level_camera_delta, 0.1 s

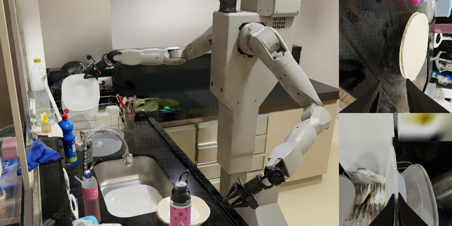R -515 548 2149, -82 52 -23, -29 -3 96, 5. L 229 812 1201, -81 58 -5, -58 -81 6, 37. Base. Camera 1025, 0 34 94, 100 0 0

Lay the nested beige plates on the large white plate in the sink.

R498498501500500500495 L473503499507496504501 B500500501
